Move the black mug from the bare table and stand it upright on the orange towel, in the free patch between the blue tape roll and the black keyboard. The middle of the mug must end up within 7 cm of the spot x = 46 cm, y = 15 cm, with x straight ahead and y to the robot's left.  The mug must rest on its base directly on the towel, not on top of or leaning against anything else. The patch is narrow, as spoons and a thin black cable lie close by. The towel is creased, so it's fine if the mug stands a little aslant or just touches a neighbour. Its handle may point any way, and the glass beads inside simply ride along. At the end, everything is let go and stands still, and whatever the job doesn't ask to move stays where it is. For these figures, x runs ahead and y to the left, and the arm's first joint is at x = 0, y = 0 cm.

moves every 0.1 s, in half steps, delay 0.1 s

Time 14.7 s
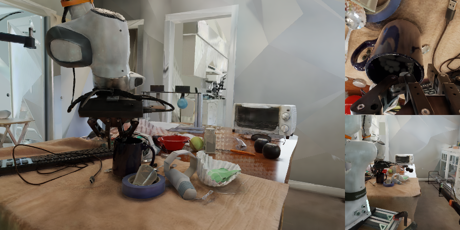C505 R459534404495591542401501486037e415391318

R491370482
R481372472500500504540
R476386463498502505540
R473428458497502506540
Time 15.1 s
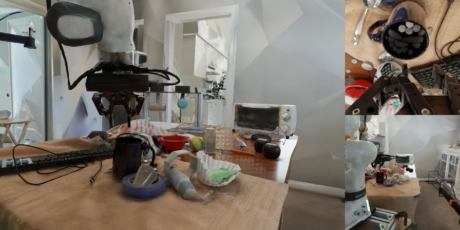C505 R461516406496590544401503485054e411388307

R474466459495502507534
R477496465494502506525
R480508470492502506517
R482512474494502506508
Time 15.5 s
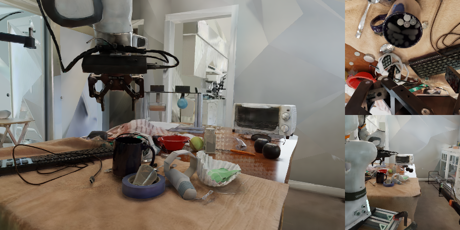C505 R460511404496590544401502485088e408386300

R483508477494502506500
R487504480496502505500
R491498487
R492496493
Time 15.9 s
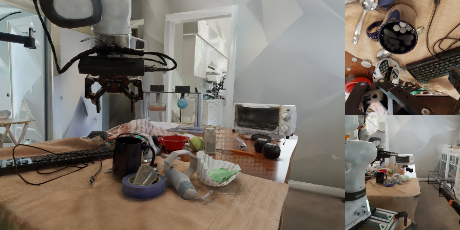C505 R458512401494591542401500486088e408386299

R495496498
R496498502
hold
hold
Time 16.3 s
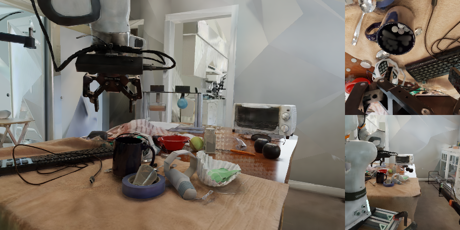C505 R458512401494591542401500486088e407386298

hold
hold
hold
hold
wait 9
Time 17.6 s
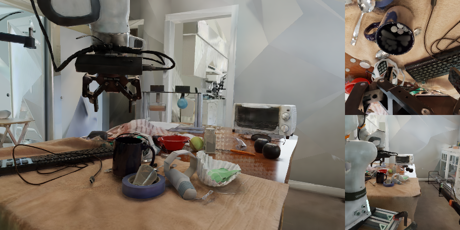C505 R457512401493591542401499486088e407386298

R502498504
R502498504
R502498504
R502498504
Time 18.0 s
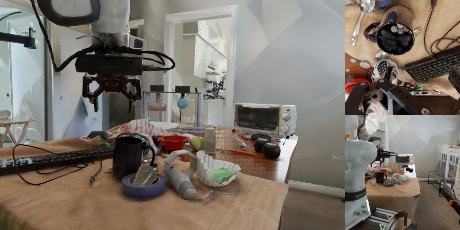C505 R457512401493591542401499486088e407386298

done
